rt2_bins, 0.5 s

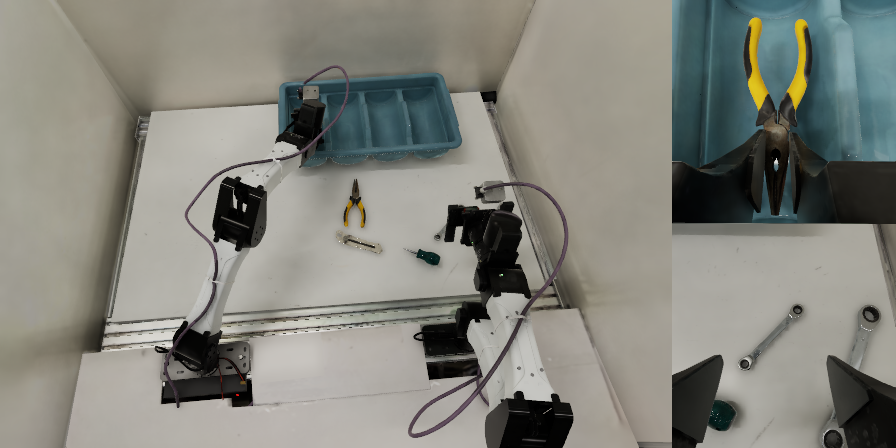R 252 -338 147, 91 -8 -39, -6 -100 7, 85. L 625 29 69, 86 -2 -51, -3 -100 -1, 21. Camera -179 10 979, 47 -3 -88, -9 -100 -1

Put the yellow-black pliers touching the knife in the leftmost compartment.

0 128 128 128 128 128 128 0 128 127 129 127 127 127 155
